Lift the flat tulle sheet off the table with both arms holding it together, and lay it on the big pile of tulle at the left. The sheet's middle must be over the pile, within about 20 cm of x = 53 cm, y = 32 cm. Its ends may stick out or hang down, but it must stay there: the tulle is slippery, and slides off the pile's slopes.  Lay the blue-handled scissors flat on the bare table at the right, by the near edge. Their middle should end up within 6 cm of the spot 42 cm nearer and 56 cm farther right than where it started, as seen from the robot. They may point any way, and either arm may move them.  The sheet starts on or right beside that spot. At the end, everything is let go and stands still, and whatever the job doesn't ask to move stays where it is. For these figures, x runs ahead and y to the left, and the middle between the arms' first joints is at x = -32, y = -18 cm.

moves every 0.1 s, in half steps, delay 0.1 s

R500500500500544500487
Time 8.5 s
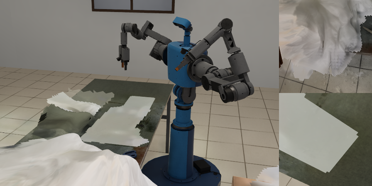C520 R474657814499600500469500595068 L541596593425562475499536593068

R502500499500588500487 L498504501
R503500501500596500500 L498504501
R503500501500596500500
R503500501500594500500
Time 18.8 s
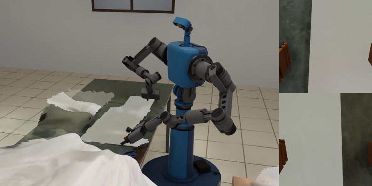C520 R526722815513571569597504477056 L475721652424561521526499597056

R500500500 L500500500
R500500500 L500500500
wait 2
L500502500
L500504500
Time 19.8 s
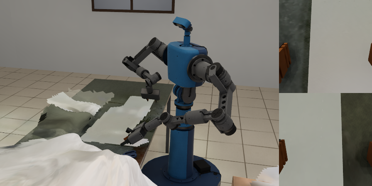C520 R526722815513571569597504477056 L475721652424561521526499597056

hold
R500500500500500500460 L500500500500500500460
R500500500500500500460 L500502500500500500460
R502500499500500500470 L500502500500500500471
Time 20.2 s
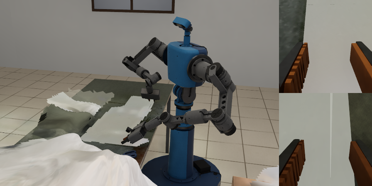C520 R526721815513571569597503478015 L475721653424561522526499596014

R500500500500500500479 L500500500500500500480
R500498500500500500491 L500500500500500500492
R500498500500500500492 L500500500500500500492
R500500500500500500492 L500500500500500500492
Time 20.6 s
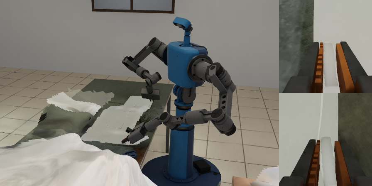C520 R526721815513571569597503478010 L475721653424561522526499596008

hold
hold
hold
hold
R493478486498500501492 L497476486
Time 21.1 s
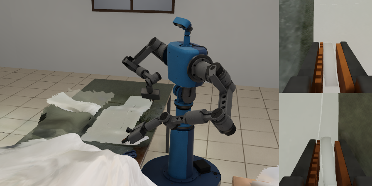C520 R526721815513572569597503478009 L475721652424561522526499596008

R483454470497500503492 L494454470
R475434454495498504492 L490432455501496502492
R469420443491496505492 L488414447
R465416442489496506492 L486410441501496502492
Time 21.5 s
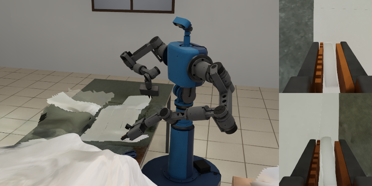C520 R522708806511575566598504479009 L474708644423561521525499597008

R463416443489496506492 L488410441503494501492
R461416444487494507492 L488410441501494504492
R461416444487494507492 L488412441503494503492
R457416443486494507492 L488412441501494504492
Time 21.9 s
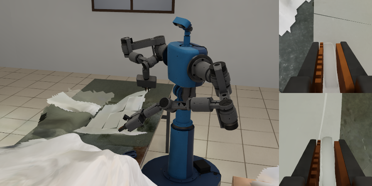C520 R514690794506580559598506482009 L471689632422559519522498598008

R457418443484494508492 L486410441501494504492
R457418443484496510492 L486412441501494504492
R457418445484496510492 L488412443503494503492
R457418443484494508492 L488410441501494504492
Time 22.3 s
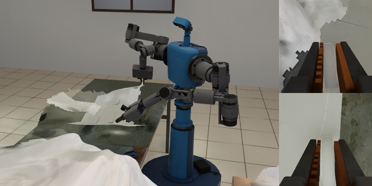C520 R505672781499587549598510485009 L469670620419557516519498598008

R459418442486494507492 L488412441501494504492
R454428436484494508492 L486418435501494504492
R448438431480492509493 L483424428501492504492
R464464451486496507493 L488452449501494504492
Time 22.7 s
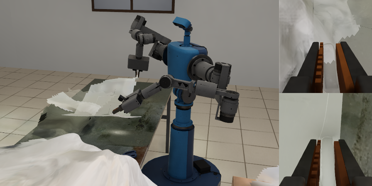C520 R494656767492593537599513490009 L466652604417555512513499599008

R479488471493498505493 L493480475
R484496478495496504493 L495490480
R484496478495498504493 L495488479501498502492
R484494478494498502493 L495488480
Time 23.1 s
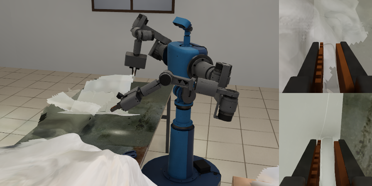C520 R490654761488594532598516491009 L465649599416554511512498599008

R486494477494496502493 L495488480500498500492
R486494477494498502493 L495488479501496502492
R487496481494498502493 L496490482
R485500482495498504493 L498494482
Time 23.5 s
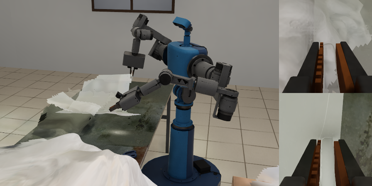C520 R487653757486595527598517492009 L464646595416553510510499599008

R484504478495496504493 L497496480500498500492
R486506477494496502493 L495494480
R484504478494498502493 L495494480501498502492
R484504478494498502493 L495496479
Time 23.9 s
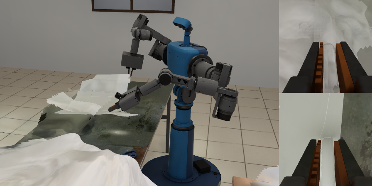C520 R483654752483596523598519493008 L463645590415552509509499600008

R484504478494496502493 L495496479501498502492
R484504478495496504493 L495494480
R486504479495498504493 L496496482500498500492
R486506479494498502493 L496498482500496500492
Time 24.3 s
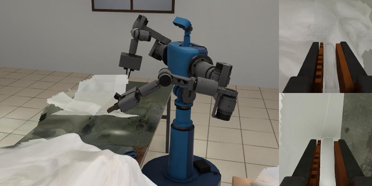C520 R480654747480596518598521495008 L462644586415552508508499600008

R486508479494498502493 L495498480
R486508477494496502493 L495498480501498502492
R484508478494496502493 L496498482
R485508480494498502493 L495500480
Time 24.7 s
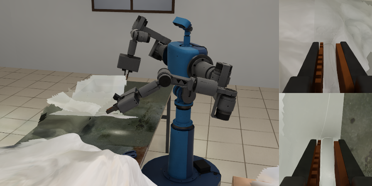C520 R476656742478597513597522496008 L461644581414551506506499600008

R486508477494498502493 L495500480501498502492
R486508477495496504493 L495498480
R487506481 L496498482501498502492
R487508481496498501493 L496500482
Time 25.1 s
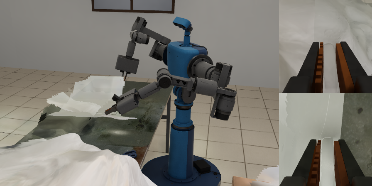C520 R473657738476597510597524497008 L460643577413550505505499600008

R486510479494498502493 L495500480500498500492
R486510477494496502493 L495500480
R486510477494496502493 L496500482501498502492
R486512479 L496500482
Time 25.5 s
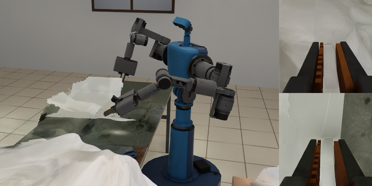C520 R470659733474597505597526498008 L459643573413549504504499600008

R486512479496498501493 L495500480500498500492
R488510479494496502493 L495500480
R487508481494496502493 L496500482501498502492
R487512481494498502493 L497502484
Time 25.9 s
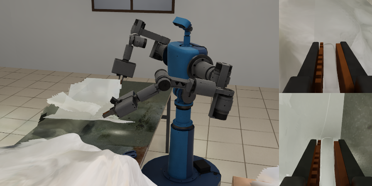C520 R467662728473596501596527500008 L458643569413549503503499600008

R488514479497498503493 L496502482
R488514479497498503493 L496502482500498500492
R488514479496496501493 L496502482501496502492
R487514481496496501493 L496502482
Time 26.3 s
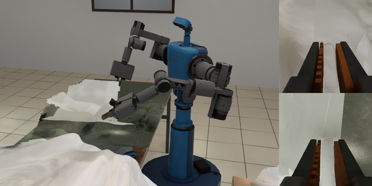C520 R464665723471596497596529501008 L458644564412548501501499600008

R489514481494498502493 L496502482
R488514479494498502493 L496502482
R489512481 L497502484500498500492
R490514482496498501493 L497502484
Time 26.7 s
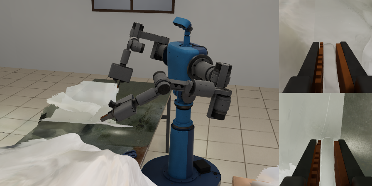C520 R462667720470595493595530501008 L457644561412547501500499600008

R489516481496496501493 L497502484501498502492
R489516481496496501493 L497504484
R491516480 L496504482
R489516481496498501493 L495502485500498500492
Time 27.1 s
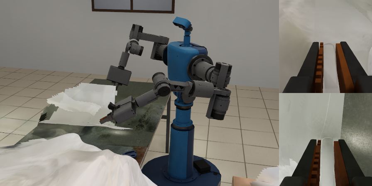C520 R459670715469595490595531502008 L456645557412547500499499600008

R489516481494496502493 L495504485
R490516482 L497504484
R490516484496498501493 L497502486501498502492
R492516482 L497504484
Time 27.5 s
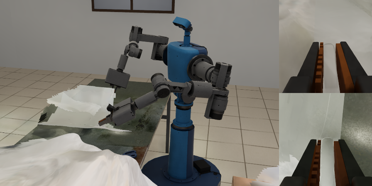C520 R457674711468594486594533503008 L455646554412547499498499600008

R491516480496498501493 L497504484
R491518480496496501493 L495504485500498500492
R489518481496496501493 L495504485
R491516480 L497504484501498502492
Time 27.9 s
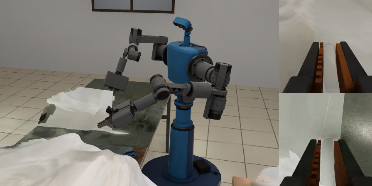C520 R454677707468593483594534504008 L454647550411546498497499600008

R492516482496498501493 L497504484
R491518480494498502493 L497504484
R490516482 L497504486
R490516484498498501493 L495504487500498500492
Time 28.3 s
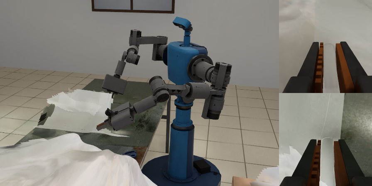C520 R452681703467592480594535504008 L454648547411545497496499600008

R492516482496496501493 L495504485
R491516480496496501493 L497502484500498500492
R489518481496498501493 L497502484
R491518480496498501493 L497504484501498502492
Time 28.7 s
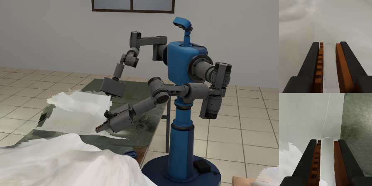C520 R449685698466591476593536505008 L453648543411545496495499600008

R491516480496496501493 L495504487
R491516480496496501493 L495504485
R490516484496498501493 L495504485
R497510492498500501528 L498502494
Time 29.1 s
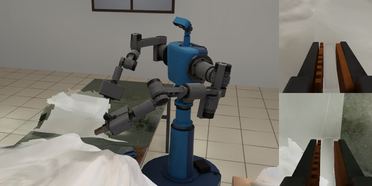C520 R447688695466590473593537506008 L452649540411545495494499600008

R501502497500500500528
R500500500500500500510
hold
hold
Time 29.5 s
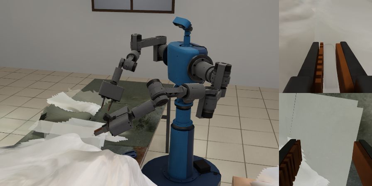C520 R447688694466590473593537506036 L452649540411545495494499600008

hold
R502490506 L502502489500494500493
R504482511 L507506476502488499492
R503478514 L507506472500488500493
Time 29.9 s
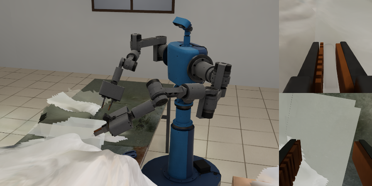C520 R448686695466590472592537507036 L453650538411545492490498599008

R502484512 L505504479500492500493
R500484513 L506504481500492500493
R503480514 L506506475501488502493
R503478514 L507506472501488502493
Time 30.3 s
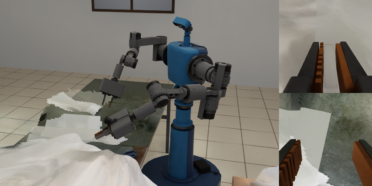C520 R449682698466590472593537507036 L454651533412545485482497598008

R501478515 L510506473500488500493
R503478514 L508506474502488499493
R503480514 L507506476500490500493
R503480514 L507506478500490500493
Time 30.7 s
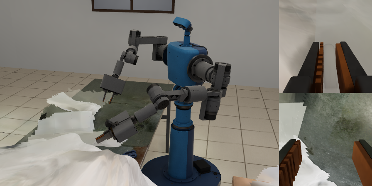C520 R450678701466590472592537507036 L456652527413545478473496596008

R503478514 L511508477502490499493
R503478514 L511510477502488499493
R503478516 L510512475502488499493
R503478516 L510510475500490500493
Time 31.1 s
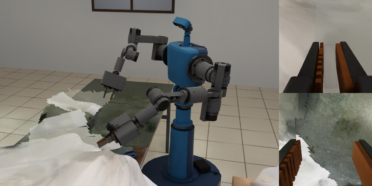C520 R451673703466590472593537507036 L458654523416545472465494594008

R502482512 L508508480500492500493
R501482510 L512512485502492499493
R502480512 L514516487504490499493
R503480514 L518520485503490497493
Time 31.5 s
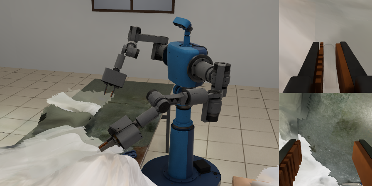C520 R451669706466590472593537507036 L460657518418546466458492591008

R503480514 L516518486504490499493
R503480514 L516518486504490499493
R503480514 L516518486504490499493
R501486508 L511512490
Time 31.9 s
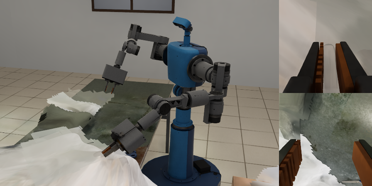C520 R452665709466590472593537507036 L464661515421548461451489586008

R501488508 L511514496502496499493
R504486511 L514520497504494499493
R502482512 L515522495504494499493
R502482512 L515522495504494499493
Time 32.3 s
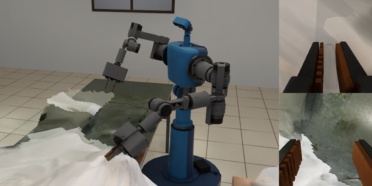C520 R453661711466590472593537507036 L467665515423550459447487584008

R504482511 L515524495504494499493
R502484512 L515522495504494499493
R501484510 L515520495504496499493
R501488508 L511516496502496499493
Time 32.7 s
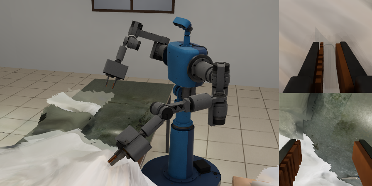C520 R454658713466590472593537507036 L470670513426552458443485581008

R502490506 L508516499
R503488508 L506516500502498499493
R503488508 L506516500
R500490506 L504514501
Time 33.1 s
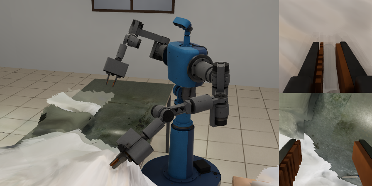C520 R454656714466590472593537507036 L471673513426552457442484580008

R500492506 L504514499502498499493
R502492506 L504512499
R502492506 L504510501
R501494504 L504510501503498501493
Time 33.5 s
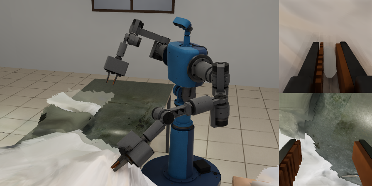C520 R454654716466590472593537507036 L472676513427553457441483579008

R499494504 L504508499
R499494504 L504508499
R501496504 L502508499
R501496504 L503506501
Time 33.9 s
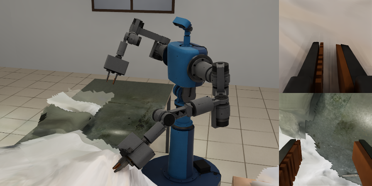C520 R455653716466590472593537506036 L473678513427553457441482579008

R501496502 L503504501
R501496502 L502504499502500499493
R501498504 L502506499
R499498504 L502504499
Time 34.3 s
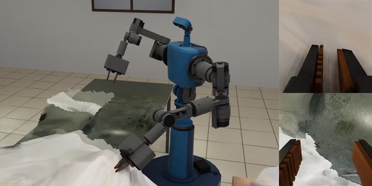C520 R455652717466590472593537507036 L473679513427553457441482578008

R499496503 L502502499
L500504500500498500493
R501498502 L500504500
R501498502 L502504499
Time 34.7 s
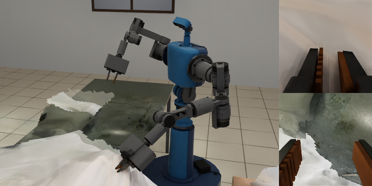C520 R455651717466590472593537506036 L474680513428554457440481577008

R501496502 L502506499
R501496504 L503504501502500499493
R501498504 L503504501
R501498502 L500504500
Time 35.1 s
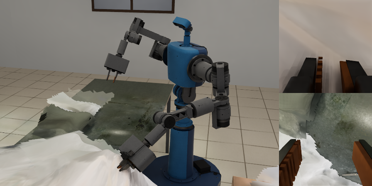C520 R455651718466590472593537506036 L474681513428554457440481578008

hold
hold
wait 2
L500500500500498500533
L500500500500498500533
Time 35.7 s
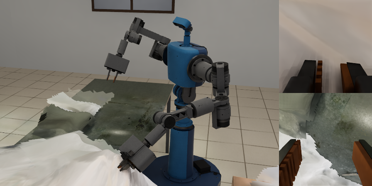C520 R455651718466590472593537506036 L474681513428554457439481577026

L500500500500500500513
hold
hold
hold
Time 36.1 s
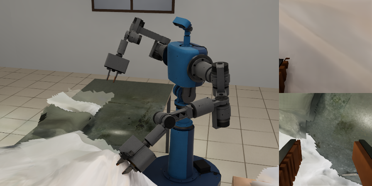C520 R455651718466590472593537506036 L474681513428554457439481577040

L510478509
L519458519
L529436528
L532422537
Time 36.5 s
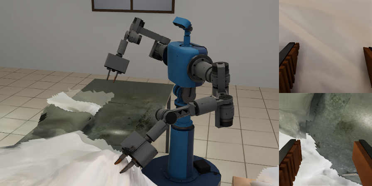C520 R455651718466590472593537506036 L478671519428555457439480577040

L526420544
L518422551
L510424558
L505426562
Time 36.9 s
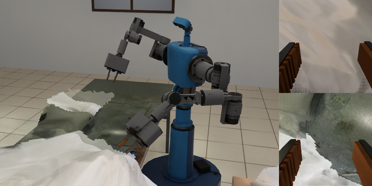C520 R455651718466590472593537506036 L481656530428555457439480577040

L501428563
L499428564
L500428566
L500430566
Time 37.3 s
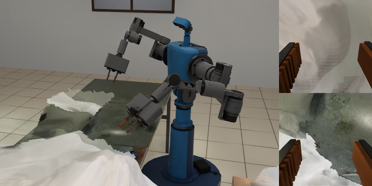C520 R455651718466590472593537506036 L482641543428555457439480577040

L498428566
L498428566
L498428566
L498430568
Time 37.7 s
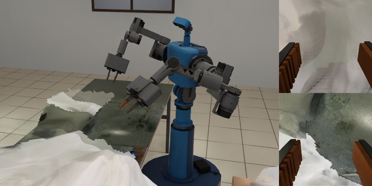C520 R455651718466590472593537506036 L481624560428554457439480576040

L497460541
L499490509
hold
hold
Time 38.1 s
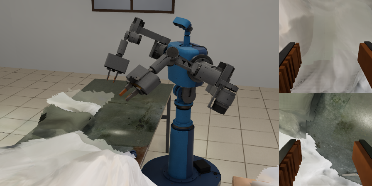C520 R455651718466590472593537506036 L481620564427554457440480577040

hold
L493514505501500497500
L474550517503500490500
L454600537506500481500
L443646560510500473500
L442684584510500469500
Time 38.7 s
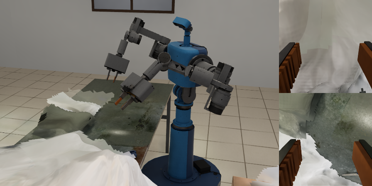C520 R455651718466590472593537506036 L472640571436565460437484576040

L452714606511500464500
L473726622513500464500
L494722635513502466500
L515706639512502468500
